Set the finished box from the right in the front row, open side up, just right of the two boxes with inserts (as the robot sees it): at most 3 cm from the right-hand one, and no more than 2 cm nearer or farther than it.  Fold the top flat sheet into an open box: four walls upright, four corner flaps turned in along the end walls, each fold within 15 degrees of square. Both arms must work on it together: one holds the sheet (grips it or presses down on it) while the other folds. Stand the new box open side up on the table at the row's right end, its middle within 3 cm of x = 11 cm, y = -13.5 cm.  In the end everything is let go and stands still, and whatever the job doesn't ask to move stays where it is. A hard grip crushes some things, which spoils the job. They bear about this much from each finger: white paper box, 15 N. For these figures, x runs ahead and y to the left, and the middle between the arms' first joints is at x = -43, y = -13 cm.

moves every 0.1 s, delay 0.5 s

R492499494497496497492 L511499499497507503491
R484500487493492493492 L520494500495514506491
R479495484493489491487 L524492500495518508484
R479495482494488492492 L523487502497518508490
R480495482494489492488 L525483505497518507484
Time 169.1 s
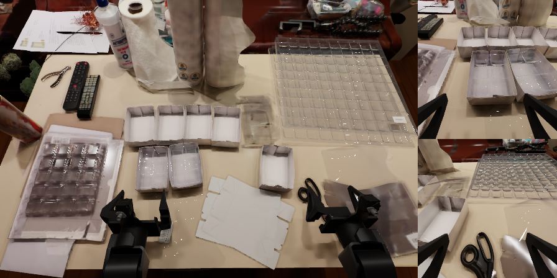C564 R577640286497536593600501503099e591639166 L462643284498537593600500502099e452638164

R480496481493490491492 L525483505497518507491
R479496482493489491487 L525483505498518507485
R479496482493489492492 L524486503497517508490
R480495483494489492488 L525486504497517508484
R478494484494489492493 L526487504496518507490
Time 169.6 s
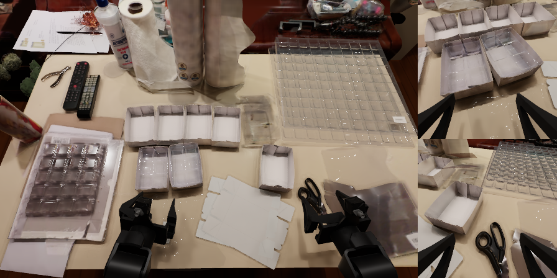C564 R569640281488547587598492518082e595638166 L472646281517550585597507477077e444636166

R479494485494489492489 L524489504496518507486
R479492487495489493494 L522490504496517507492
R480494487495489492491 L521495503495517508488
R479495486494488492495 L523496504495517508492
R478496486494488493492 L522497505495517508490
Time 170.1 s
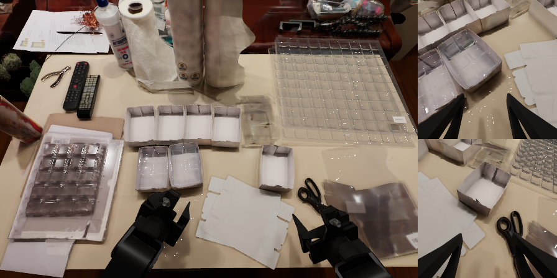C564 R559641271481562576591483538062e599637167 L486643280536561570584512447051e437633178

R479496487495489493495 L522498505495517508495
R479499485494489493493 L521500504495517508493
R478499485494489493500 L523500504495517507500
R478499486494489493495 L524502504494517507495
R477499486494489493500 L527502504494517507500
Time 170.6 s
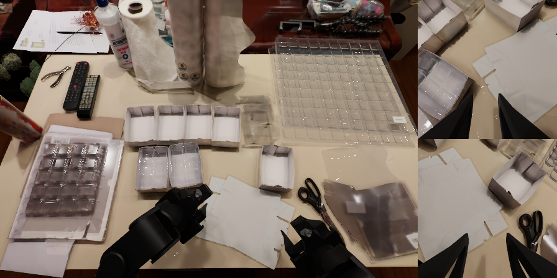C564 R549641263477575562579477557047e601636173 L499642279548573549561513422031e434629194

R477500487495490494500e499497523 L527501504495516506500e508477542
R478501489495491496500e521485539 L523501503496513505500e505476538
R486504491496492495500 L513502504498511507500
R501506497499495492500 L505501504499506504500
R497505494497496495500e521480533 L507500504499505502500
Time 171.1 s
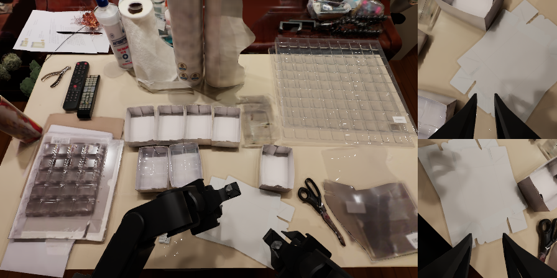C564 R541643255478585547563475574038e601635181 L510644278549583524532508406021e435622211

R493504493497495496500 L511498502498506502500e502483521
R498503497499495495500 L513496504499506502500e502479524
R496504495498497497500 L507495506501506504500
R496505494498497496500e507483527 L504499505499505503500
R497504496498496496500e507480530 L506501503499505503500
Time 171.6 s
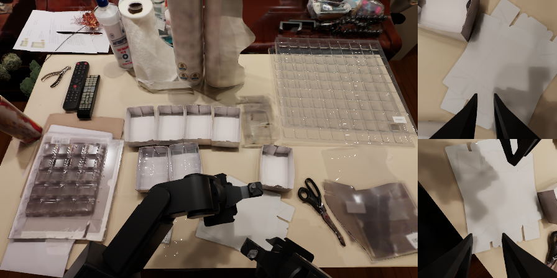C564 R532643251478590538553478582037e608630196 L517646277546588509514503401021e438615224

R500503498499496495500 L509497504500504502500e503483517
R501503499499499497500 L508493504501503500500e501484515
R501503498 L500494506502502502500
R501502500 L496497505
R502502499 L497497505
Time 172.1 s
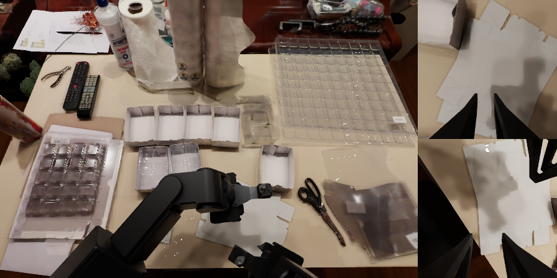C564 R529644248479592533547479586037e612622209 L521647277544590501505499400021e439610231

R501502499 L497496504
R501501499 L497496504
L498496504
L498496504
R502500501 L499498502
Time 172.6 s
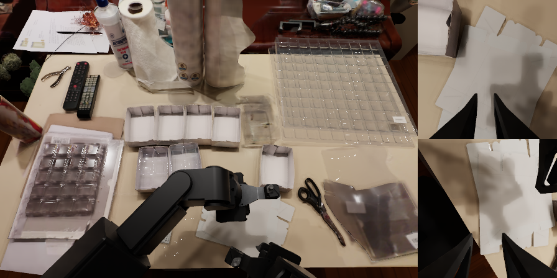C564 R528644248480593533544479587037e613619214 L524647277543590499501498400021e441607234

hold
hold
hold
hold
hold
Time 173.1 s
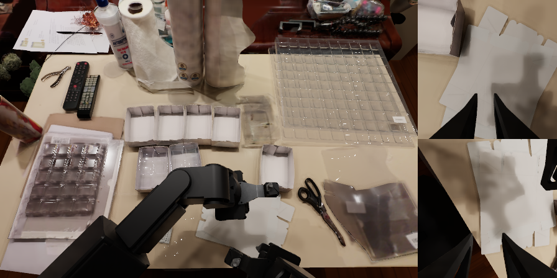C564 R528645248481593532544479587037e613619214 L524646278543590500501499400021e440606235

R501511501 L511509494
R503520501 L519516489
R505520499 L519516487499502500500
R506522497e506496500 L520517484498503499500
R503522497e505495502 L513520488
R507522499499501498500 L510520488e506505498
R504514502 L509519489e505504499
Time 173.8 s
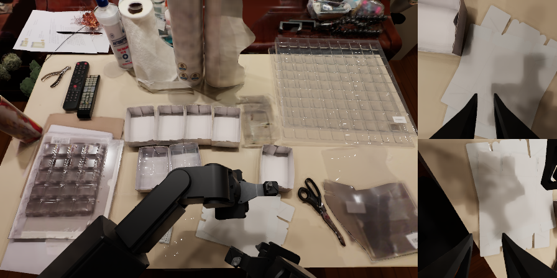C564 R528646249480592533545479587037e614619214 L524647279542591502503501400021e440606235

R500510500 L506517491
R500508499e501496505 L504513495
R500508498e501495506 L505513494
R502508500 L505514493
R501504502 L504515491
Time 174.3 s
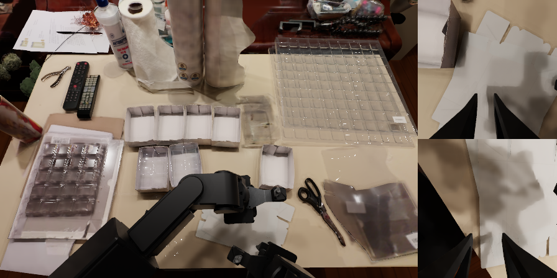C564 R530655249481593532545479587037e616617214 L529652276543590501501501400021e444608235

R500503500 L504514490
R500502500 L504514490
R500502500e501496505 L503512491
R500502500e501496505 L504509491
R501502499 L505508491
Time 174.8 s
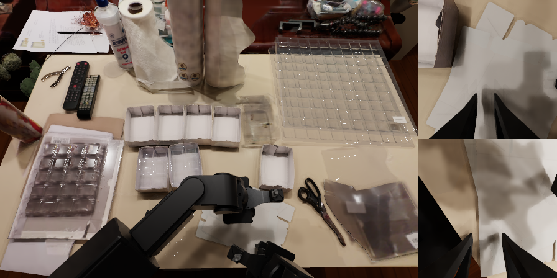C564 R531658249481593532545479587037e616616215 L528655277542591502502502400021e444608235

R501502499 L505508491
L505508491
L505508491
L505506492
L504503496
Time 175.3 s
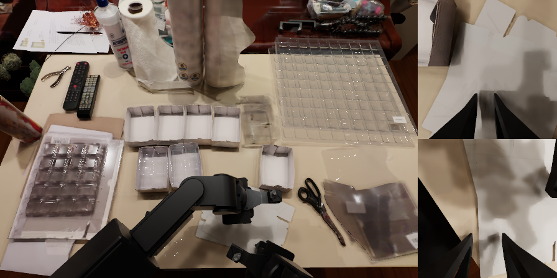C564 R530659249481593532545479587037e616615216 L528657277543590502502501400021e444608235

L502502497
L501502497
L501502497
L501502497
L501502497
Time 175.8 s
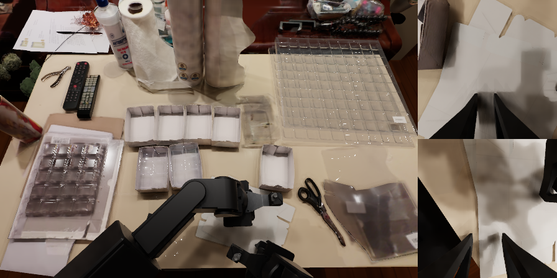C564 R530659249481593532545479587037e616615216 L529658276543591501501500400021e445609234

L500502498
L500502498
L500502498
L500502498
L500502498
L500502498
L500502498
R501502500 L500502498
R501503500 L500502498
R501503499 L500502498
R501503500 L500502498
R501503499 L500502498
R501503500 L500502498
R501503499 L500502498
R501503500 L500502498
R501503499 L500502498
R501503499 L500502498
R501503499 L500502498
R501503499 L500502498
R501503499 L500502498
R501503499 L500502498
R501503499 L500502498
R503501502 L500504498
R504499504 L500506498
R506500506 L500506498
R506500508 L499506498
R507499508501501500500e505491508 L499506498
R506498507e506490508 L499506498
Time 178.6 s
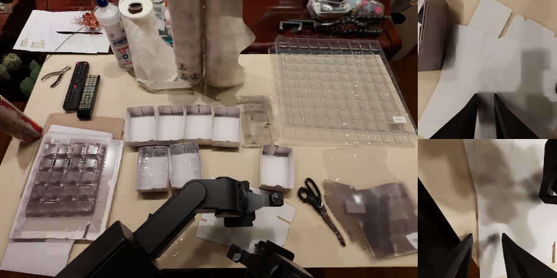C564 R530659249481593532545479587037e617615216 L529658275543590501501500400021e445609234

R506494505504499500500 L499506498
R501491503506499502500 L498506498
R502488503508499502500 L498506498
R500486503509499502500 L497506498
R500485505507499503500 L497506498
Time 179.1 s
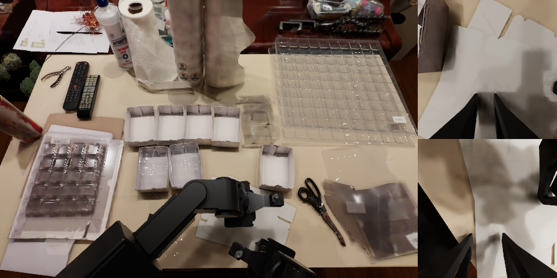C564 R531659250480592532545480587037e618614217 L530659276543590501501501400021e445609234

R501487505504498504500 L497506498
R502489505503499504500 L497506498
R503488508501500504490 L496506498
R502487510499500505490e508489505 L496506498
R502486512499500506495e509488506 L496506498
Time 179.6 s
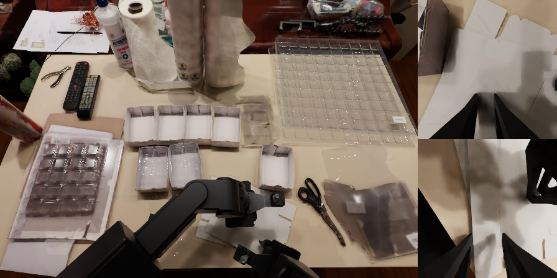C564 R533657251478589540544472586037e621612217 L530658276544590501501501400021e445609234

R502487511500500505500 L496506498
R501491506 L496506498
R498493504 L496506498
R497493503 L496506498
R497493503 L496506498
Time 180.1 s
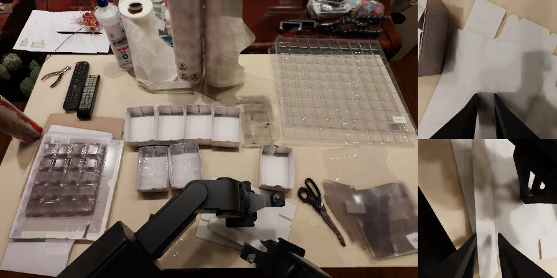C564 R534654253472588539544475586027e624609217 L531658275544590501501501400021e445609234

R497493504 L496506498
R497493504 L496506498
R497494503 L496506498
R497496501 L496506498
R498498499 L496506498
R498498499 L496506498
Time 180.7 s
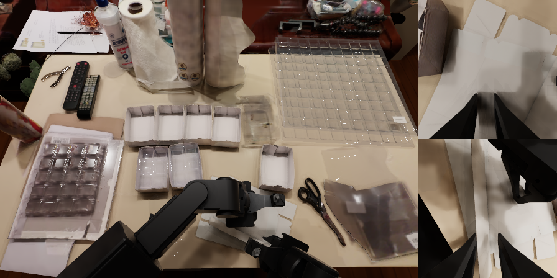C564 R535653254470587539545477586027e626607218 L531658275544590501501501400021e445609234

R498498499 L496506498
L496506498
L496506498
L496506498
R503502501494496504486 L496506498
R506505502488493508486 L496506498
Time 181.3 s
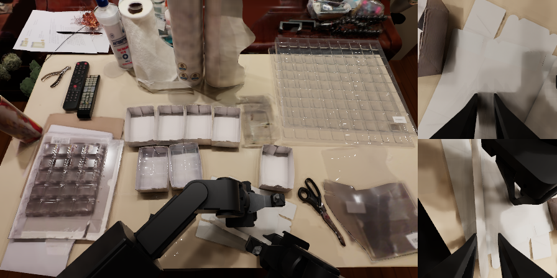C564 R535652255470587540545477586027e626607218 L531659275544590501501501400021e445609234

R515507512493499503484 L496506498
R516511512496503499493 L496506498
R505509502497501499500 L496506498
R503507499 L496506498
R502507499 L498502498
R502506499 L499498498
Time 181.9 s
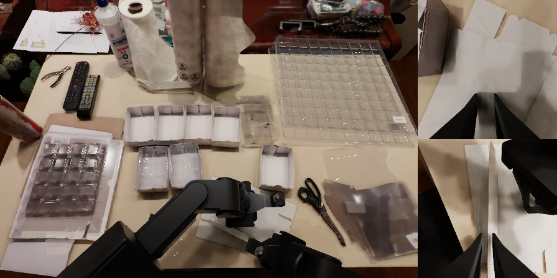C564 R533652254458587527539490591010e628604218 L531658275544590501501501400021e445609234

R503506499 L499492498
R503505500 L497487499
R504501498499496499500 L491476502
R504496496499492500500 L486465505500500499500
R504495498501494500500 L486468511503500499500
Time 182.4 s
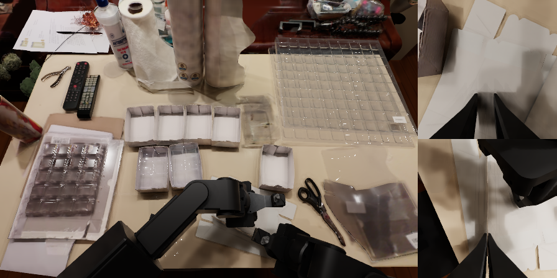C564 R535653256459587526541492591001e629603218 L531659275543590501501501400021e445609234

R507497499501491499500 L485471520502499500505
R505499493500485500500 L486469523498499502505
R508499497501485499500 L485467531498498503509e493461528
R510501498501488498500 L485471534499498504507e494456530
R506501498500491499500 L483479528500499506500
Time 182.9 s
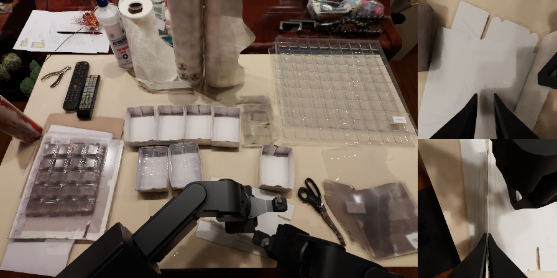C564 R536652255457588522535494593002e630601219 L529655270541591494499494400021e444608234

R504501498500493500500 L485485524498498505508
R504501498500494499500 L489486520497498503508
R505501498500495499500 L491483524499498503505e500464521
R504501498500495499500 L497479523500499502500e502459524
R504501499501496499500 L492480524502500504500
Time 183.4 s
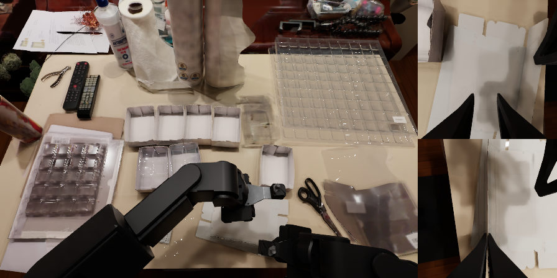C564 R538652253454588513513493599002e633595222 L526648274538592486498485401029e443600241

R503503499501496500500 L494484519
R503505498500496500500 L497487513
R504505500 L500485511503500499500e497480509
R503502500 L500484511503500499500e498480509
L496482514504500501500
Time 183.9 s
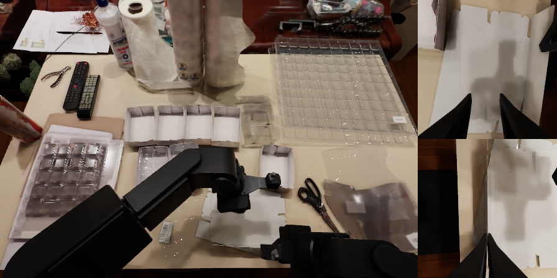C564 R538652252453588508503493600002e633593223 L522647277532592478500477403036e444591247

L499484512503499498500
L499492506
L498497503
L498497502
L499498501
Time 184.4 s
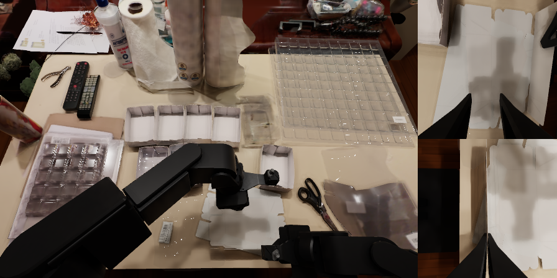C564 R539654252452588505500494600002e633593224 L521647279530593477500476403036e445587249

hold
hold
hold
hold
hold
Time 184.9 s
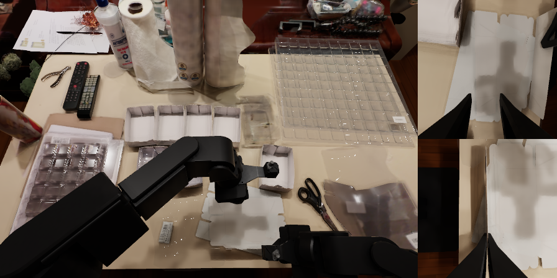C564 R539654252452588506500493600002e633593224 L521644282531593479501478402036e444585250

R500500500500500500514
R500500500500500500514
R500500500500500500509
hold
hold
hold
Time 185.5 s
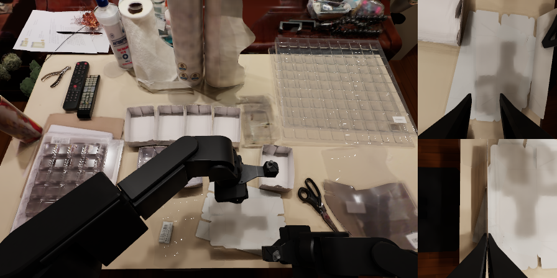C564 R539654252452588506499493600004e633593224 L521644282531593480501478402036e444585250

R500498500500500500509
R500496500500500500509
R500489500500500500506
R500484501 Le500489504
R499477503 L501511501e504493504
R499473505 L498522504502502502500
R491481518498501503513 L501525500
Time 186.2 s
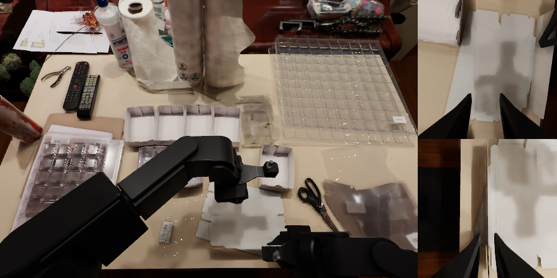C564 R539653252452588506499493600020e633592224 L521644282531593479501478402036e444584250

R483491531495502505513 L503522497
R484501533495503503507 L506517493
R488513524498503502505 L506519490
R497522514499502501505 L505521489
R501522509 L505519490497500500500
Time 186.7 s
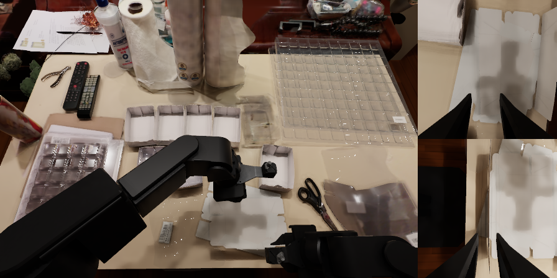C564 R540646251453588504497495600025e634589226 L520646283532593482500481402036e444582251

R497522502 L506517490
R495520498 L506516491
R496520496 L506517491
R497517496 L505517490
R496513497e494512497 L505514491
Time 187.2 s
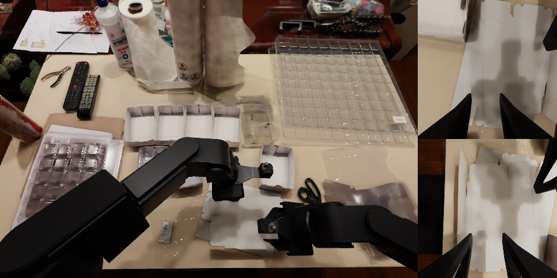C564 R536648262450586502500498600038e629589231 L520650284531593482500481402036e446584251

R496511496e495512496 L505514491
R495511497 L506515491
R496506501 L506515490
R497506501 L506515489
R499507500 L505515490
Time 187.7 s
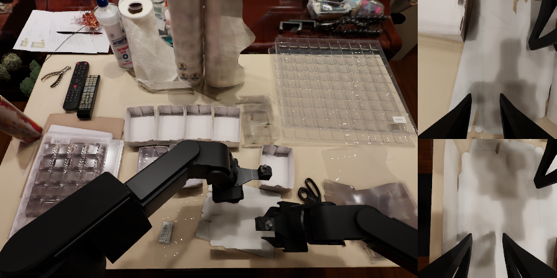C564 R536655263450587502500498600039e627592230 L520653284531593482501481402036e446585250

R499508500 L505514490
R499505500 L505513491
R499505500 L506511491
R499505500 L506511491
R499505500 L506511491
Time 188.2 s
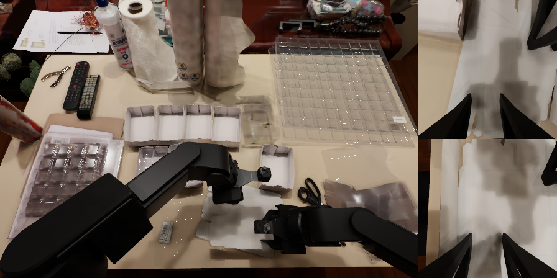C564 R537658262450587501500499600039e626594230 L520655283531593482501481402036e447586250

R499505500 L506511491
R499505499 L505508493
R499504499 L502504497
R499504499 L500502499
R499504499
R500503499
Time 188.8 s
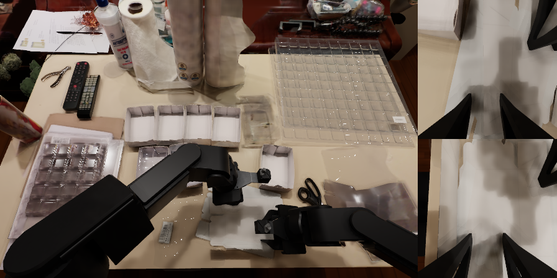C564 R537659262449586500499499600039e626594229 L520657282531593481500480402036e447586250

R500503498
R500503498
R500503498
R500503498
R500503498
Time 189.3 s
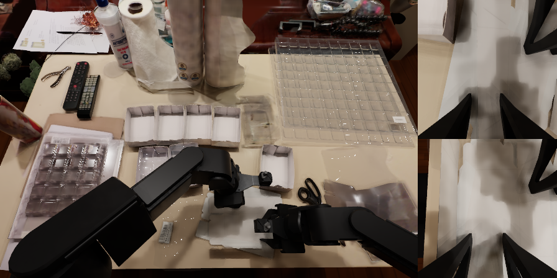C564 R536659262449586501500499600039e626595229 L521658281532593480500479402036e448587250

R500503498
R500503498
R500503498
R500503498 L500502499
R500503498 L500503499
R500503498 L500503499
R500503498 L500503499
R500503498 L500503499
R500503498 L500503499
R500503498 L500503499
R500503498 L500503499
R500503498 L500503499
R500503498 L500503499
R500503498 L500503499
R500503498 L500503499
R500503498 L500503499
R500503498 L500503499
R500503498 L500503499
R500504498 L499501496
R500506498 L497500493500501500500
R500506498 L498500490
R501506498 L497501488
R501506498 L497501490
R501506498 L497501492
R501506498 L496500494
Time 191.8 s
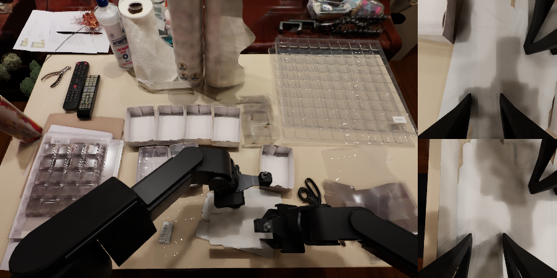C564 R536659262449586501500499600039e626595229 L521658281532593480500479402036e448588250

R501506498 L496499494499500498500
R501506497 L496496494497500496500
R501506498 L496494494495500495500
R502506498 L496494496496499497500
R502506498 L499492498497499497500
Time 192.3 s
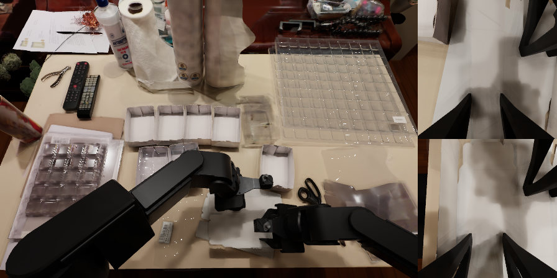C564 R536659263449586501500499600039e626595229 L522658279532593481500480402037e447588249

R502506498 L500489498496499497500
R503506498 L501488499496500496500
R503506498 L501490501499500497500
R504506498 L502491502
R504506498 L502491502
